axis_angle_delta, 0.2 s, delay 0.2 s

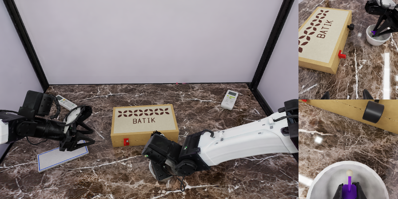R 218 -40 40, 52 20 -83, 38 -92 2, 16. L 263 200 139, 26 -77 -58, -94 -33 1, 45. Camera -169 -1 663, 76 0 -65, 0 -100 -1

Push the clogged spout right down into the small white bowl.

right position: -0.6 0.3 -0.3; rotation: -0.30 0.95 0.02 16.8; gripper: 1.0
left gripper: 4.5
